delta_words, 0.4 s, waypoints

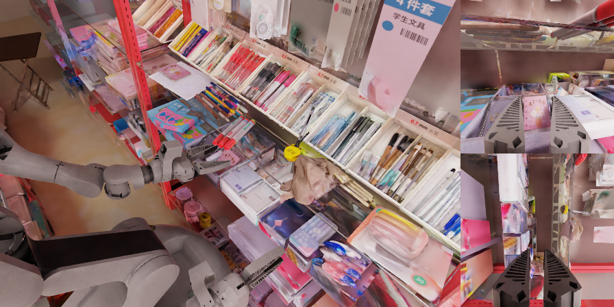R 109 716 368, 80 0 60, 0 -100 0, 37. L -41 741 743, 85 19 49, 50 0 -87, 78. Camera 840, -1 70 71, 100 1 0

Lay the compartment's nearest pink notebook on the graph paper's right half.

R right 0 open 1 L right 36 down 12 away 24 tipaway 0 close 1
